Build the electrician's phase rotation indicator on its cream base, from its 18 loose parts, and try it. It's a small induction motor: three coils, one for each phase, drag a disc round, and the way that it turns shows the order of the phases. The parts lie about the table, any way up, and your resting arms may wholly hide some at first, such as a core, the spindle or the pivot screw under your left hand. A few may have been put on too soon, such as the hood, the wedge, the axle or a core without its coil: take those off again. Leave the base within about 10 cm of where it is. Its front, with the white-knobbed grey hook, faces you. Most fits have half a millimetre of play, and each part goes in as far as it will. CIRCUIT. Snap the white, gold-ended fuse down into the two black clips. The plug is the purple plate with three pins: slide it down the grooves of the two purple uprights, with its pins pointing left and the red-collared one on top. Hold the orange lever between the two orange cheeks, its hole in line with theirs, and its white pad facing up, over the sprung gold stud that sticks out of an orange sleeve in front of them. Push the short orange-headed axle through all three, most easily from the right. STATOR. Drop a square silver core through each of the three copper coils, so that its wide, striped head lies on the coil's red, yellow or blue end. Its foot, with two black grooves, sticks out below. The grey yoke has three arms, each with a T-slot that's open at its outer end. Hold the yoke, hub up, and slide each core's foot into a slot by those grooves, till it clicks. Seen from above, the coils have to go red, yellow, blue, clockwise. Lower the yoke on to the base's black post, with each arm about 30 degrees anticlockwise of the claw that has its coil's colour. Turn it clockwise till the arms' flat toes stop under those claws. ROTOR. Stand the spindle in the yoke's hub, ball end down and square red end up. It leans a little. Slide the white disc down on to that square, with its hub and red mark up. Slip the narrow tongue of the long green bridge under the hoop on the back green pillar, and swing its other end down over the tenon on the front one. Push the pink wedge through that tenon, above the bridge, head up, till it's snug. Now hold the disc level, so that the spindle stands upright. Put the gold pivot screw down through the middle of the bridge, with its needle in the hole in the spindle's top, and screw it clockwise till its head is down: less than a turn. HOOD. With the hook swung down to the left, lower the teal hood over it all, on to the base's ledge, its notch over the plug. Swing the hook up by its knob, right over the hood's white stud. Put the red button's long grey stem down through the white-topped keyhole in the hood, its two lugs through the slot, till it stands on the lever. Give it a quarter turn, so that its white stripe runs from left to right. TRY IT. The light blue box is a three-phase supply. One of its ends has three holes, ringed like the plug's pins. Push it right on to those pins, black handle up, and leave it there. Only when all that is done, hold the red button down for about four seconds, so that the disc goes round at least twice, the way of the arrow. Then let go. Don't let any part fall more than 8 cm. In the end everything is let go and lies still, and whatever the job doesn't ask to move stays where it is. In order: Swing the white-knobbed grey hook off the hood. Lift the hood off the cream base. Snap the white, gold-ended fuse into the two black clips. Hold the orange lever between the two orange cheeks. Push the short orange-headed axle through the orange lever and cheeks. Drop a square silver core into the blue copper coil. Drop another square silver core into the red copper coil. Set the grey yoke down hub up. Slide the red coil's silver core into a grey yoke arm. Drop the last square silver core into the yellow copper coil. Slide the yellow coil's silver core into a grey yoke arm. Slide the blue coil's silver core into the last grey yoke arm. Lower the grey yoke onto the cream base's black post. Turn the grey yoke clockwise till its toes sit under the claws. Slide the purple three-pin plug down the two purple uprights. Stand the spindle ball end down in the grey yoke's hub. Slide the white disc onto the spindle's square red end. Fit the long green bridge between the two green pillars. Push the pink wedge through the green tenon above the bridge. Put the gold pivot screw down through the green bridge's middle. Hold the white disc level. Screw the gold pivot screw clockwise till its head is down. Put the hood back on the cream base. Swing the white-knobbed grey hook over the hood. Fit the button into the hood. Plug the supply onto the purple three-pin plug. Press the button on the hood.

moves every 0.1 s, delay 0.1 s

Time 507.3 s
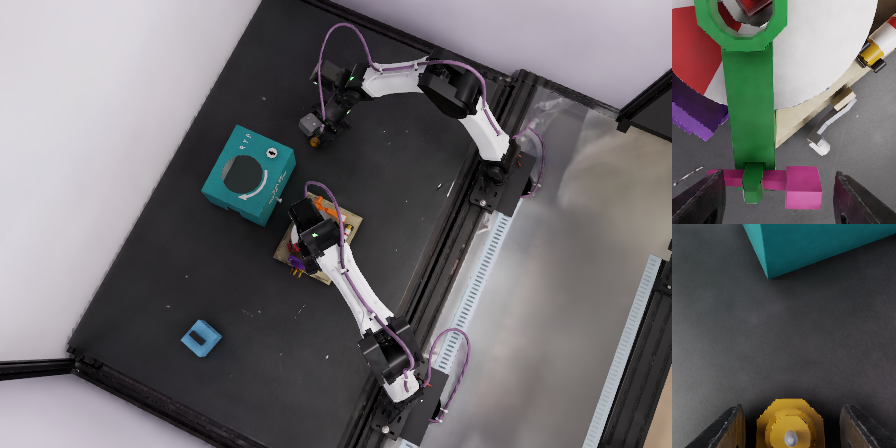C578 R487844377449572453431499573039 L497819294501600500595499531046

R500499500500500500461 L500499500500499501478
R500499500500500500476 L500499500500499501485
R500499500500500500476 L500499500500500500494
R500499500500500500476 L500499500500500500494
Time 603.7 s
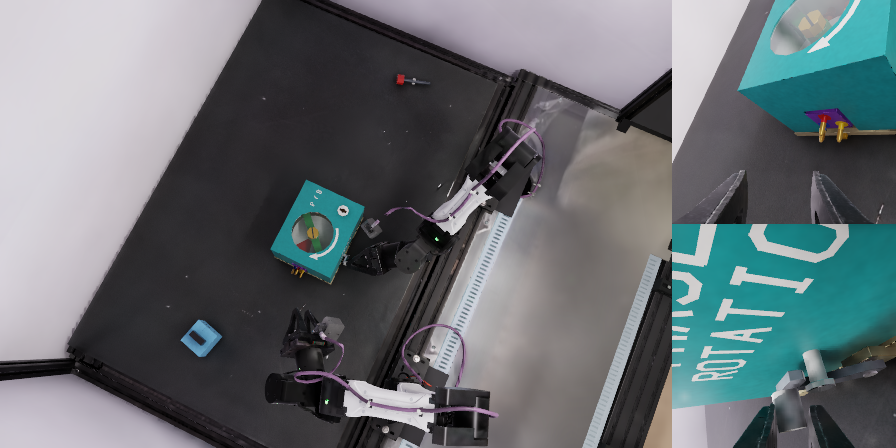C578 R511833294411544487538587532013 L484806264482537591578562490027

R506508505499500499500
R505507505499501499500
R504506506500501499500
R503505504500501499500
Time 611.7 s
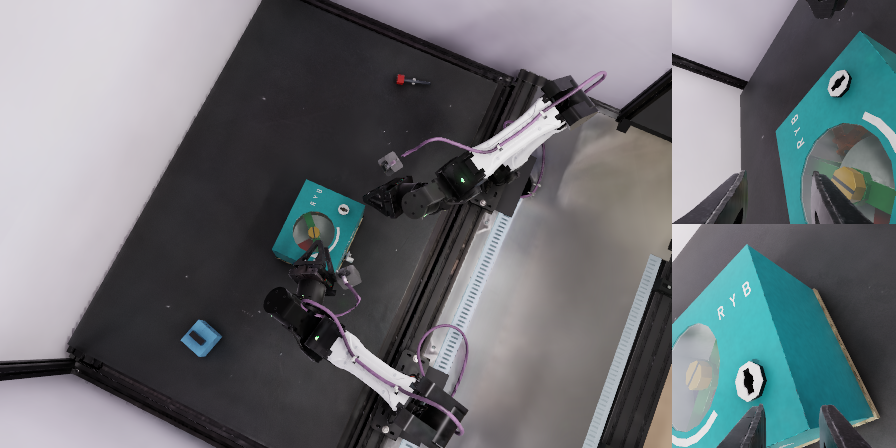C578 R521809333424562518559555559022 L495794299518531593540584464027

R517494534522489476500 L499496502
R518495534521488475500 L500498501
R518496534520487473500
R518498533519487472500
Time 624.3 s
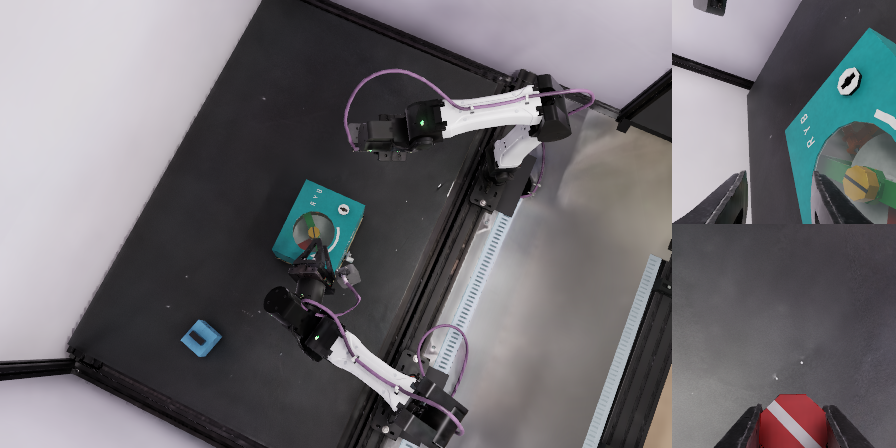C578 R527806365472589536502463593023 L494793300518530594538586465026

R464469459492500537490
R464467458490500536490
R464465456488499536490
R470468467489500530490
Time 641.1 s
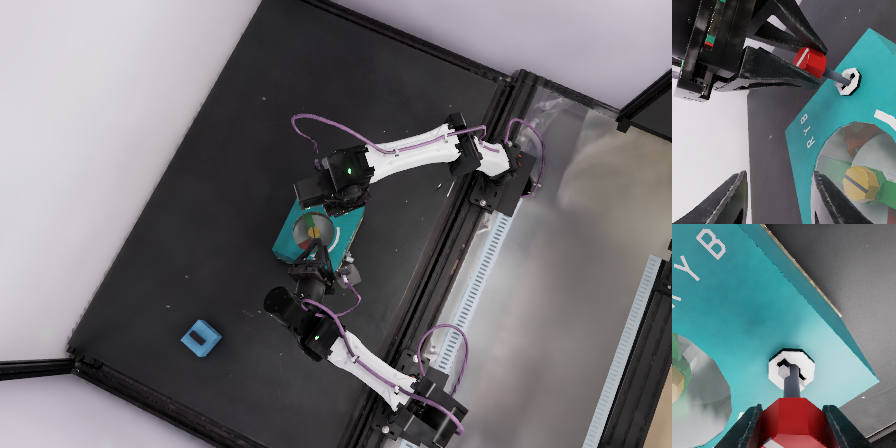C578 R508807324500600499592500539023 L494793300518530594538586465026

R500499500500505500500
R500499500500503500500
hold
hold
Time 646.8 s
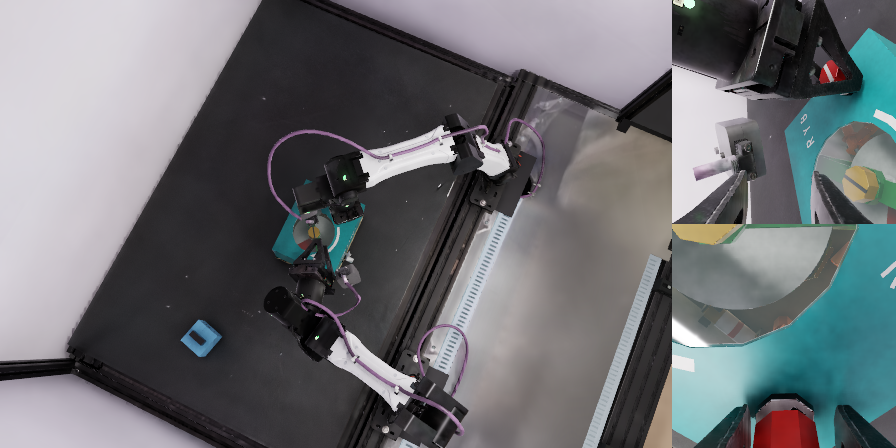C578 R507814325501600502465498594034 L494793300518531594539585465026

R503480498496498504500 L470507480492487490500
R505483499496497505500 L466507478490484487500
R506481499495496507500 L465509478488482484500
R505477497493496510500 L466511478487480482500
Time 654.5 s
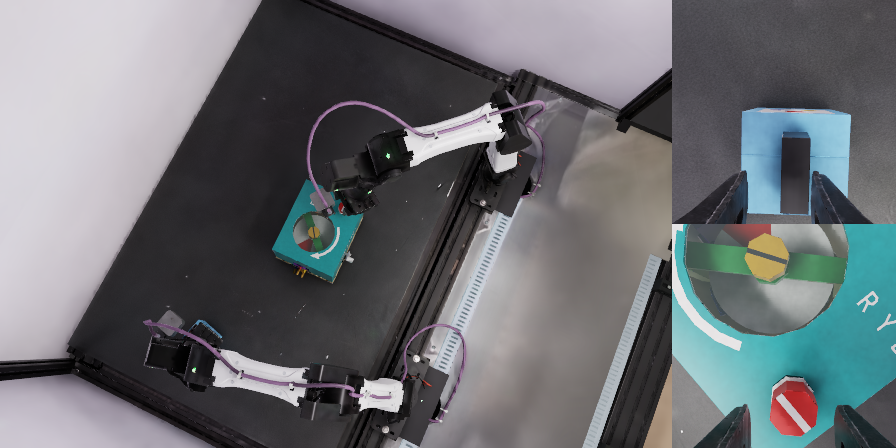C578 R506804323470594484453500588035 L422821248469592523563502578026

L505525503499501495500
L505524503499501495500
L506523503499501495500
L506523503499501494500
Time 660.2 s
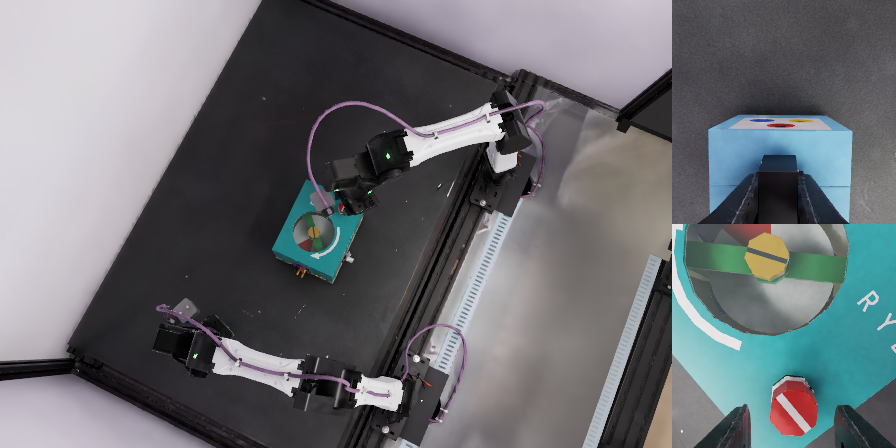C578 R506804323470594484453500588035 L430828254483596522574498567014

L538463520503531505490
L535463518504531506490
L534463518505531506490
L535463518505532506490
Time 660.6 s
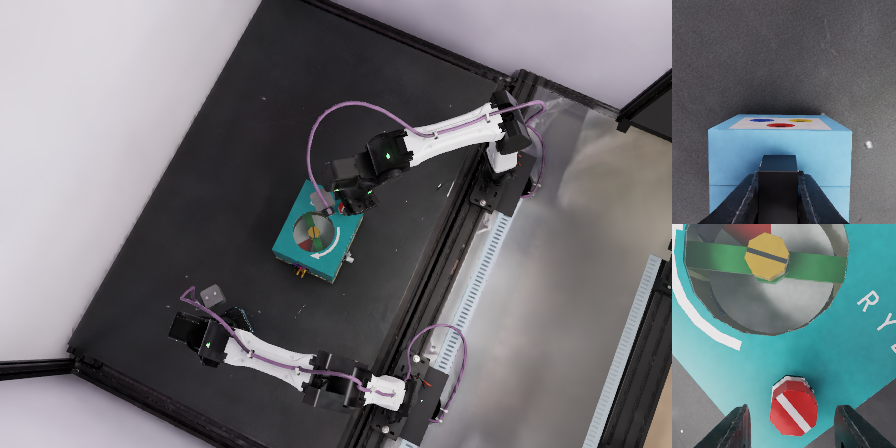C578 R506804323470594484453500588035 L443827260493597524591496542014

L535464519506532506490
L535464519506532506490
L534463519507532506490
L535464519508532506490
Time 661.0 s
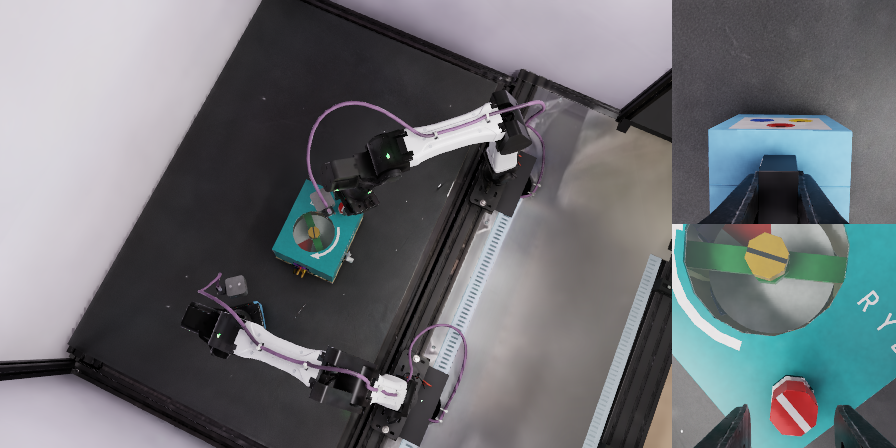C578 R506804323470594484453500588035 L451827264500597526598495518014

L537464519508532505490
L538465519509532505490
L540466520509531505490
L542468521510530505490
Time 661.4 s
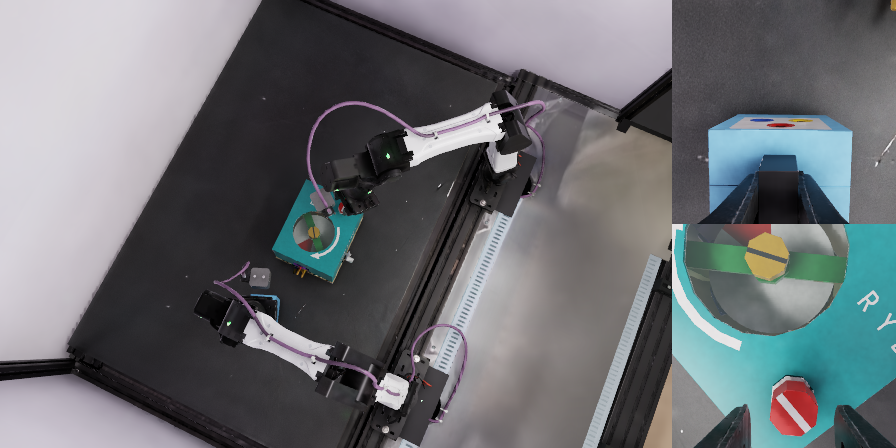C578 R506804323470594484453500588035 L462827270510596527599494486014

L531468515509522505490
L527470514509518505490
L523473512509515504490
L518473510509512505490
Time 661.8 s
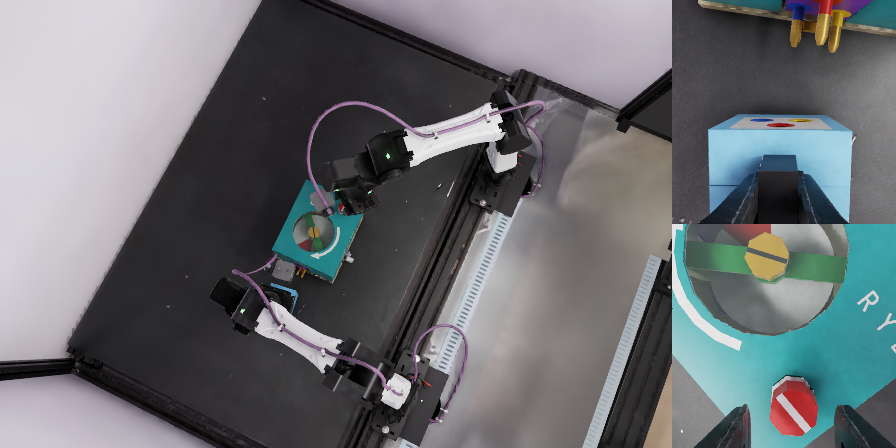C578 R506804323470594484453500588035 L470827274515595526595493469014

L512478509509510505490
L508483509508507504490
L505484508508505504490
L505486510507504504490
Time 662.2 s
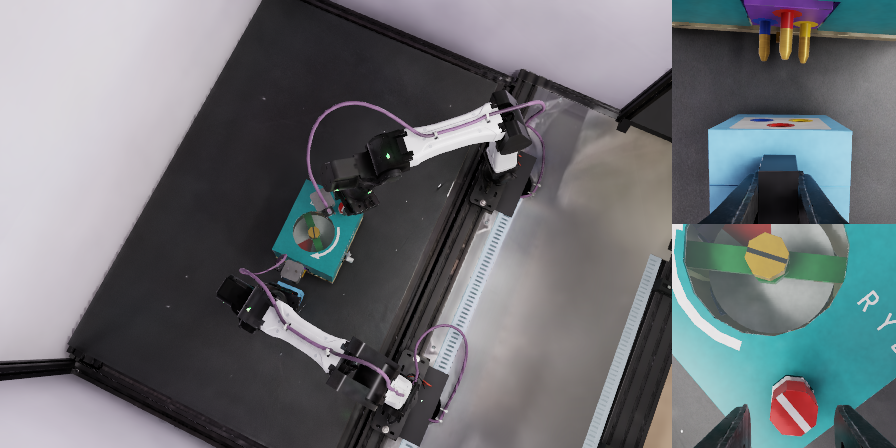C578 R506804323470594484453500588035 L473828275516595527592495462014

L507488511507504503490
L508490513506504502490
L508492514506503501490
L509494514505503501490
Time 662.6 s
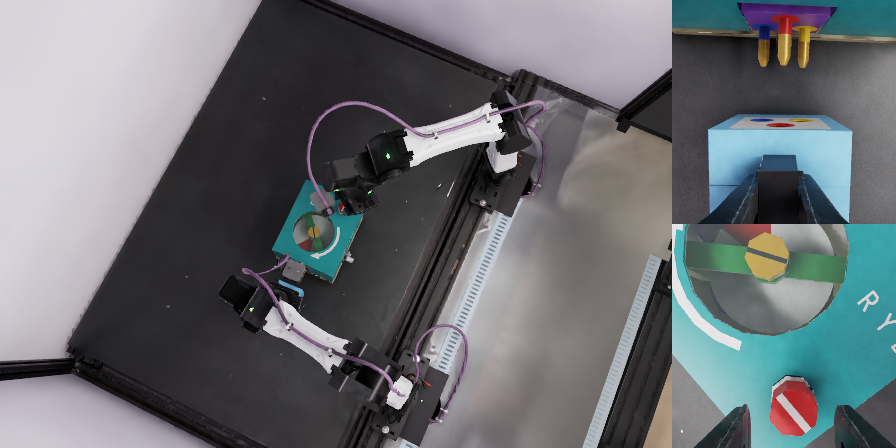C578 R506804323470594484453500588035 L473828276515595528592497461014

L509495513505502500490
L508495511504502500490
L508494509504501499490
L508494507504501499490
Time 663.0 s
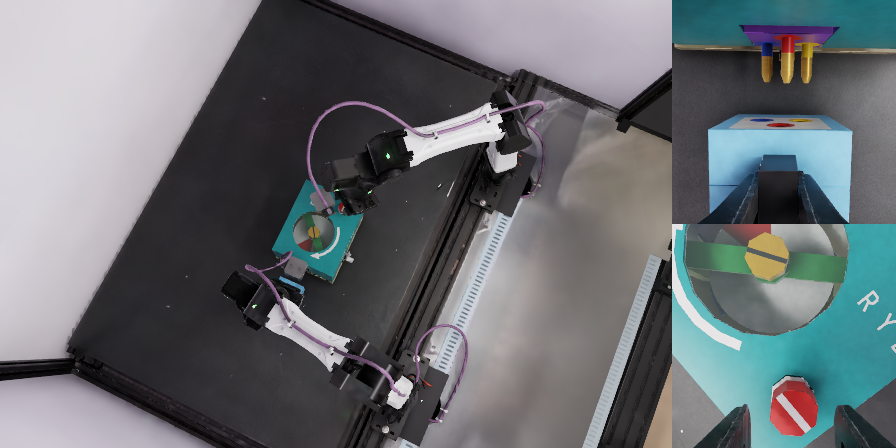C578 R506804323470594484453500588035 L474828278514595529591499459014

L508494506504501499490
L508494506503501499490
L507494506503501499490
L507494506503501498490
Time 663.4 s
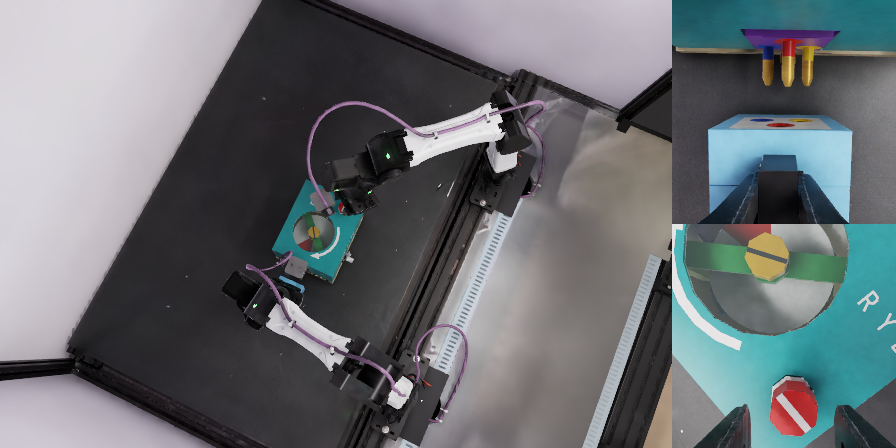C578 R506804323470594484453500588035 L474828278513595529592500460014

L507494506503501499490
L506490504503501499490
L504486502
L504484502
L504483502
L504484504503501499490
L504484505503501499490
L504485505503501499490
L505487506503501499490
L505488507503501499490
L505490508503501499490
L506491508503501499490
L506493509503501499490
L507494510503501499490
L507495510503501499490
L508496510502502499490
L508497508
L507497507
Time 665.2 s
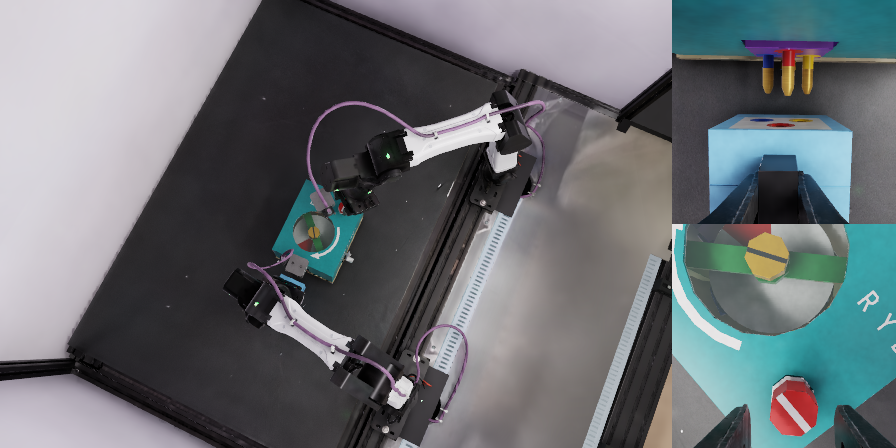C578 R506804323470594484453500588035 L474828279513595530591500459014

L506497505
L505497504
L505497504
L505497504
L505497504
L505497504
L505497504
L505497504
L505497504
L503494501
L502490498502500499490
L502488498
L501485498
L500485499
L500485499
L500485499
L500485499
L500485499
L500485499
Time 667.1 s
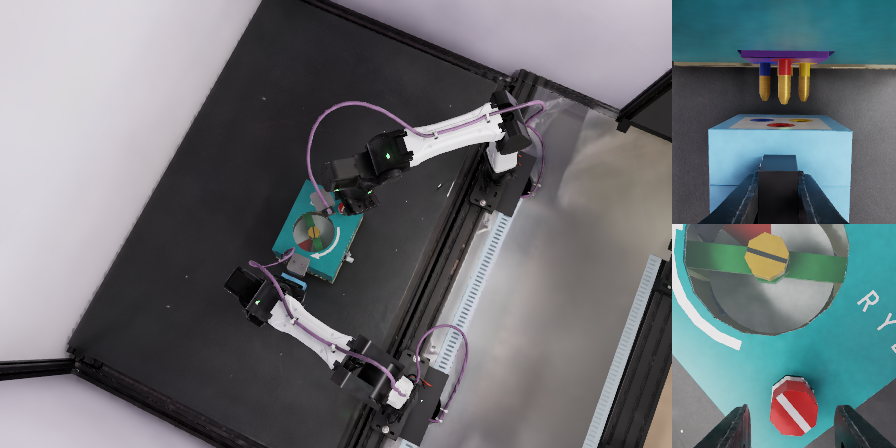C578 R506804323470594484453500588035 L475828280514594530591499459014

L498486501
L495487502503500503490
L493488503503500504490
L493490503503500504490
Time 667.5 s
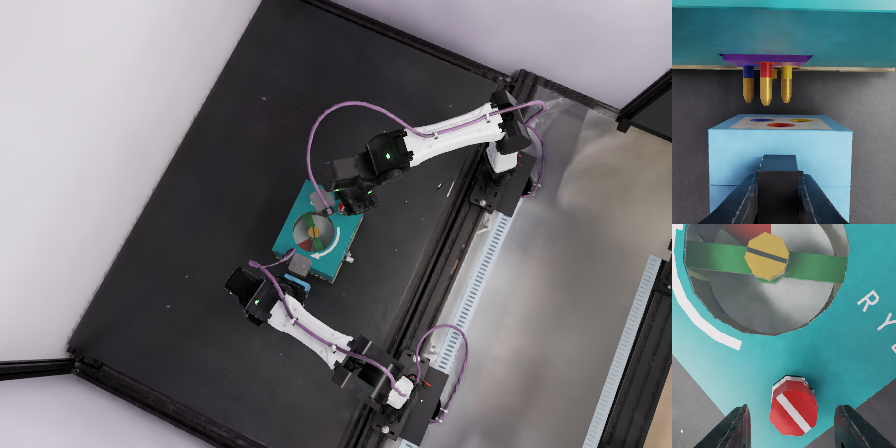C578 R506804323470594484453500588035 L476827279517594529591496459014

L495492502502500503490
L497494501502500503490
L498495501
L499497501
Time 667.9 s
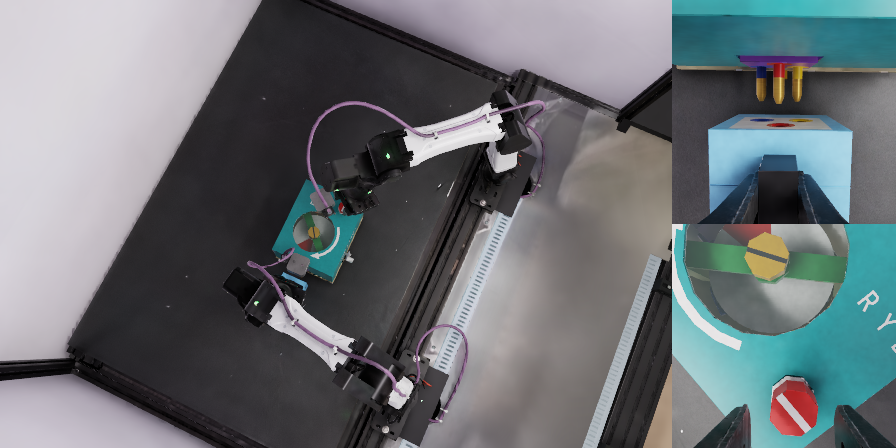C578 R506804323470594484453500588035 L475824280515594531591499459014

L499500501
L499503500
L500504500
L500504499
L501504499
L501504499
L501504499
L501504500
L501504499
L501503499
L501504499
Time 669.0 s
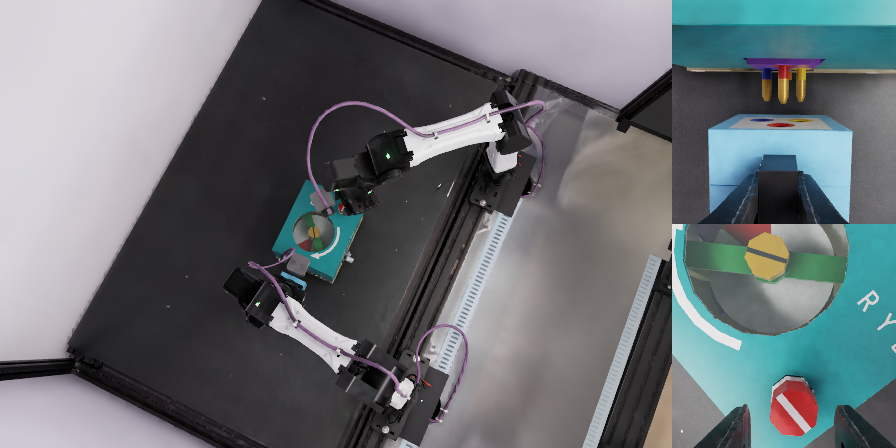C578 R506804323470594484453500588035 L475824280514594532591501459014

L501503499
L502503499
L501503499
L501503499
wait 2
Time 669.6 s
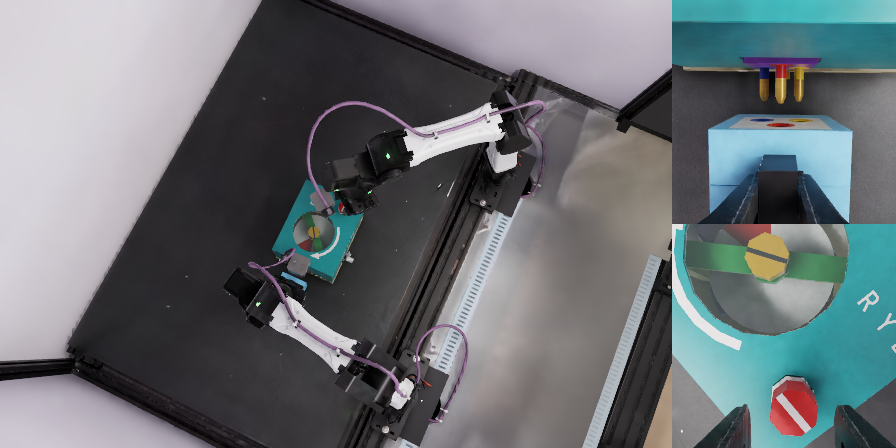C578 R506804323470594484453500588035 L475824280514594531591500459014

hold
L501503501
L501504503
L501507503
L502509504
L502510505
L503511505
L501509505
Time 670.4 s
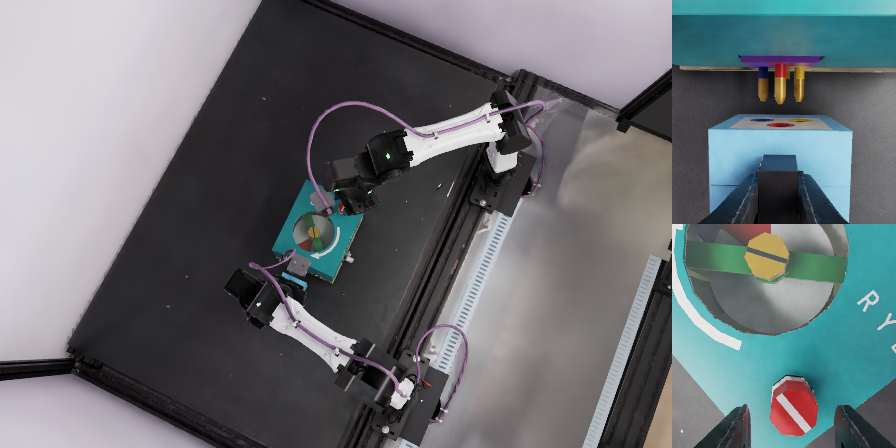C578 R506804323470594484453500588035 L475826280514594532591500459014

L502508505
L502507505
L502506505
L503505504
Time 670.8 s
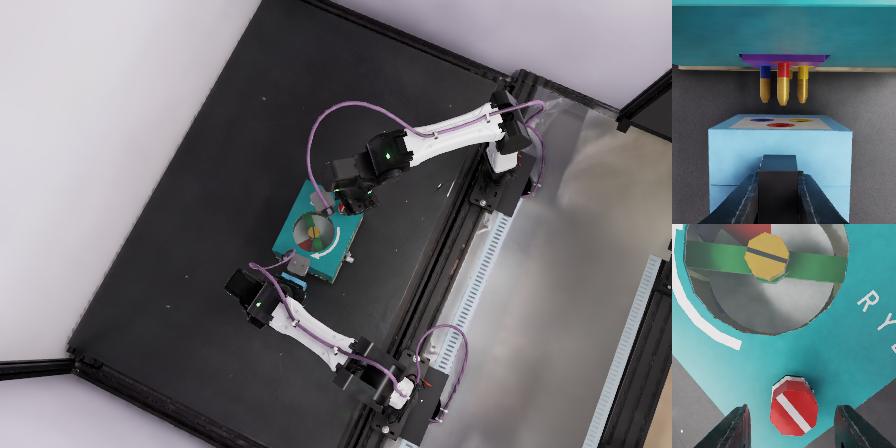C578 R506804323470594484453500588035 L475827280513594532591501459014

L503505504
L503504504
L503504504
L503503504
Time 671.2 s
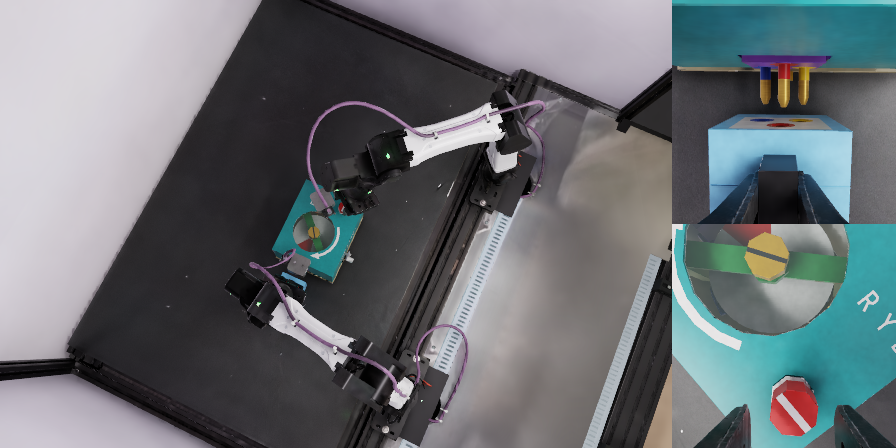C578 R506804323470594484453500588035 L475828280514594532591501459014

L502502502
hold
hold
hold
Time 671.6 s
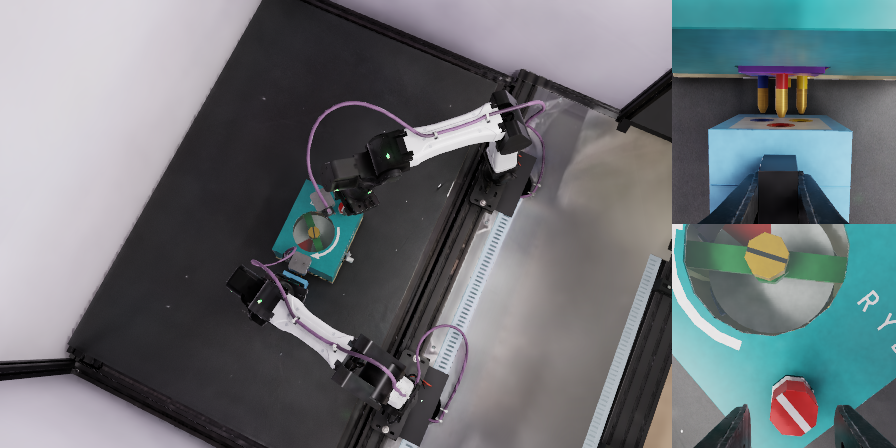C578 R506804323470594484453500588035 L476828281514594531591500459014

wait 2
L500501500
L501501501
L501501502
L502501503
L502501504
L502501505
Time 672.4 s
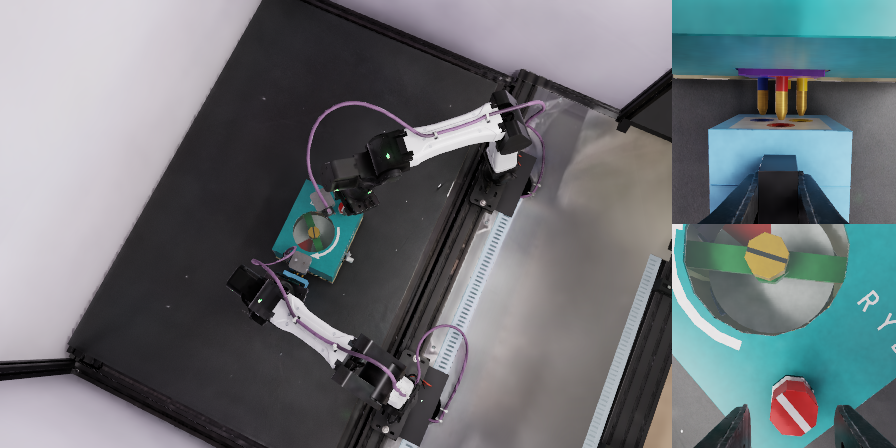C578 R506804323470594484453500588035 L476828281514594531591500459014

L502501505
L500500500
hold
hold
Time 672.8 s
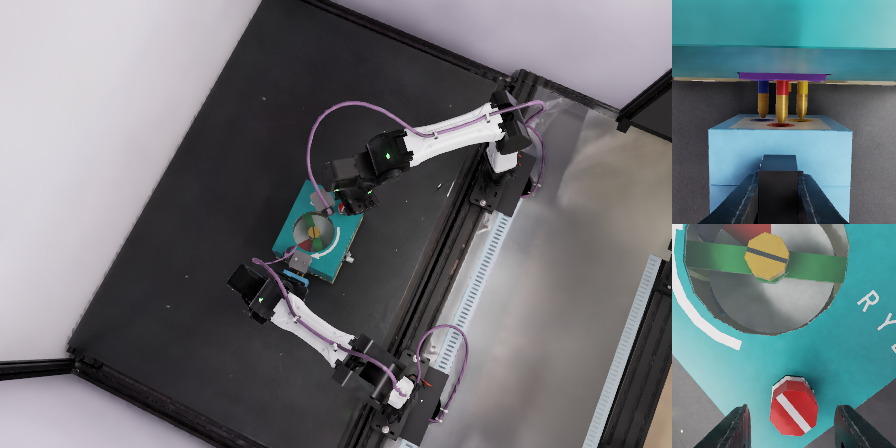C578 R506804323470594484453500588035 L476828282514594531591500460014

hold
L501499502
L502499504501502500490
L503498506
L504498508502502500490
L505498509503502499490
L505498511503502499490
L505498512503502499490
L505498512503502499490
L505498513503501499490
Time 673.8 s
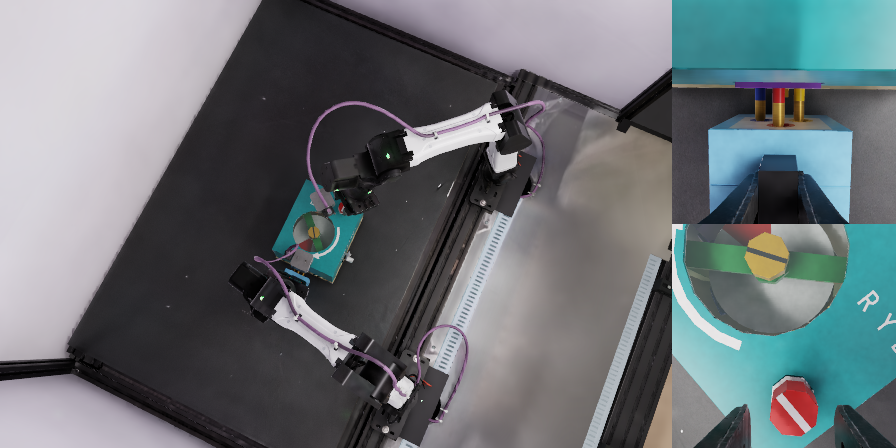C578 R506804323470594484453500588035 L477828283514594531591500458014

L505498513503501499490
L505498513503501499490
L505498513503501499490
L505498513503501499490
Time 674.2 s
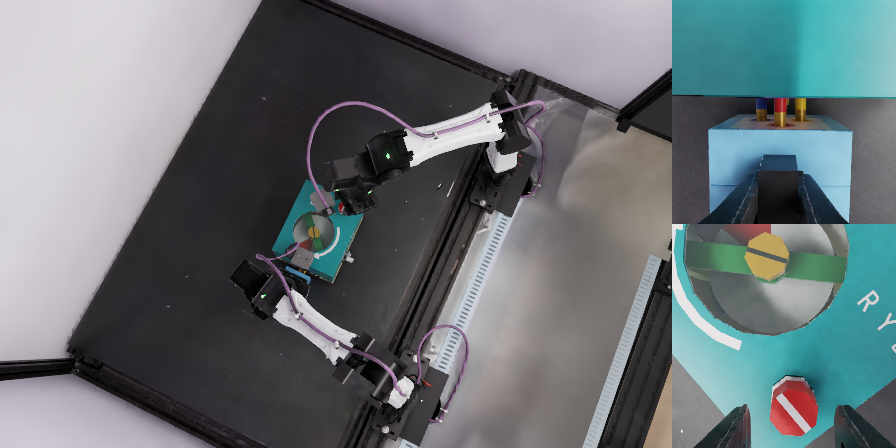C578 R506804323470594484453500588035 L477828284514594531591500459014

L505498514503501499490
L505497514503501499490
L506497515503502499490
L505497514503502499490
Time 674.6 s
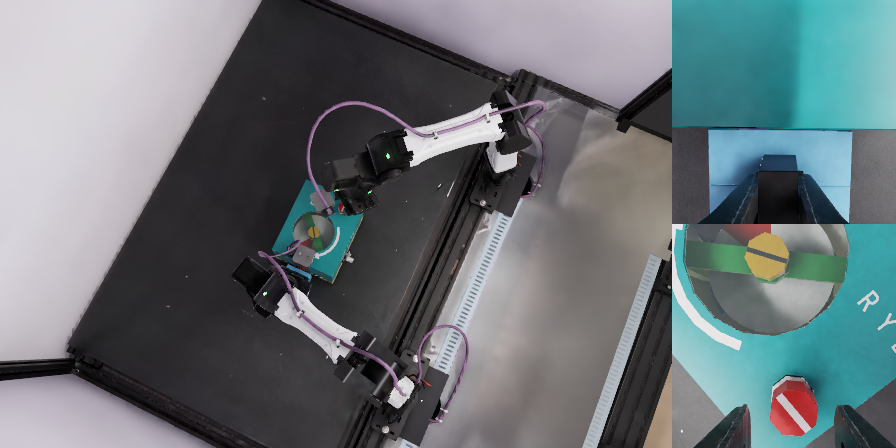C578 R506804324470594484453500588035 L478828285514594532591500459014

L505497514503502499490
L505497513504502498490
L504497512503501498490
L503498509
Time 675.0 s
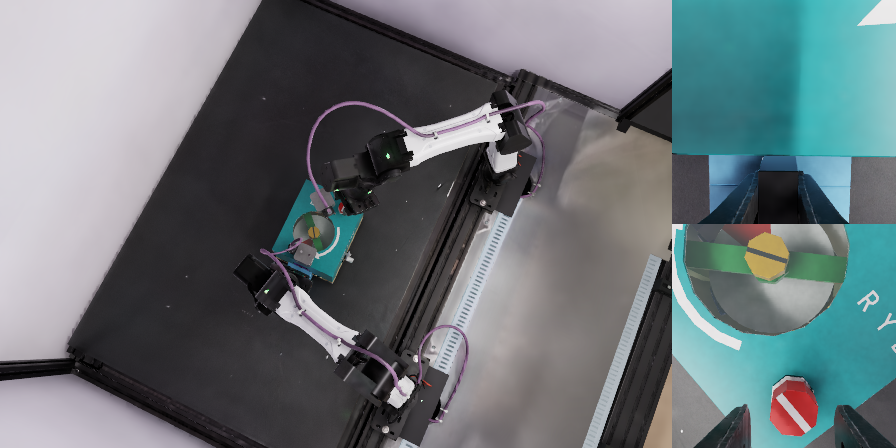C578 R506804324470594484453500588035 L479828286514594532591501458014

L502499507501501499490
L502499507
L502499507
L502499507
L502498507
L502499507
L501499505
L501498504
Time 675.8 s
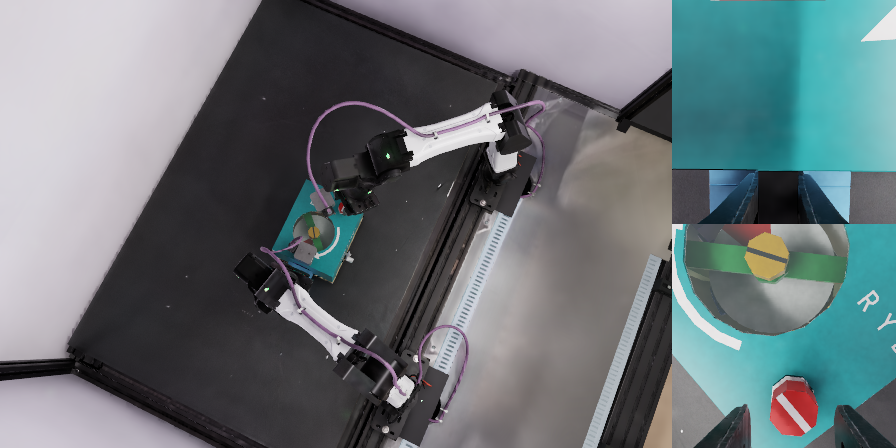C578 R506804323470594484453500588035 L479828287514594531591500458014

L501498504
L501498504
L500499501501500500490
L499499498500500500490
L499500495498499500490
L498501493497499501490
L497501490496498501490
L497501490496498501490
L497501490496498501490
L497501490496498501490
L497501490496498501490
L497501490496499501490
L496501491497499501490
L496501492497499501490
L496501492497499501490
L497501493497499501490
L497501493497499501490
L498501493497499501490
L498501494
L498501494
L498501494
L499501495
L499501496
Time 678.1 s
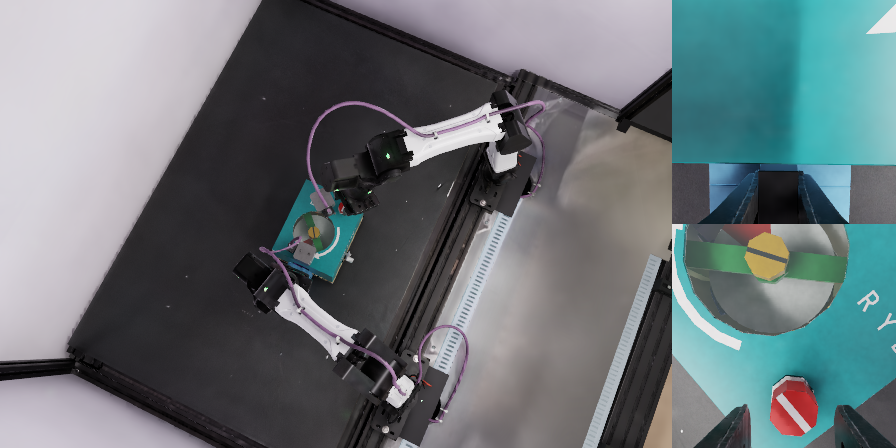C578 R506804323470594484453500588035 L478828286514594530591500459014

L499501496
L499501497
L499501497
L499501497
L500501497
L500501497
L500501497
L500501498
L500501498
L500501498
L500501498
L500501498
L501500501500500500490
L502499503501501500490
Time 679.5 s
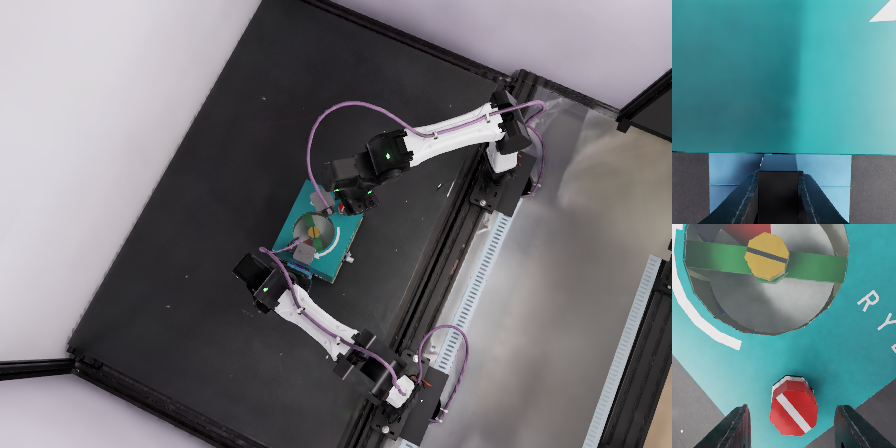C578 R506804323470594484453500588035 L478828286514595530591500459014

L503499506502501499490
L504498508503501499490
L504497510504502499490
L505497512505502499490
L505496513505502499490
L506496514506502499490
L506496514506502499490
L506496514506502499490
L506496514506502499490
L505496514506502499490
L505496513505502499490
L504496512505501499490
L503497511505501499490
L504497511505502499490
L504497510505502498490
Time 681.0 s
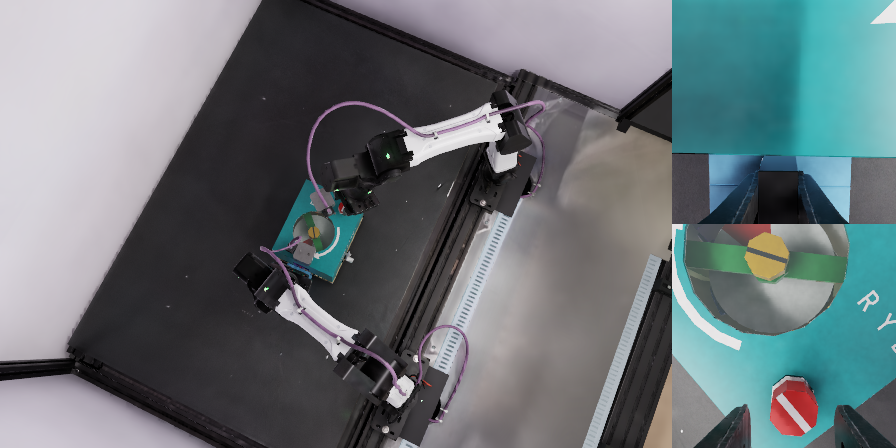C578 R506804323470594484453500588035 L478828286513595529591500459014

L504497509505502498490
L503497508505501498490
L502497507504501498490
L502497506504501498490
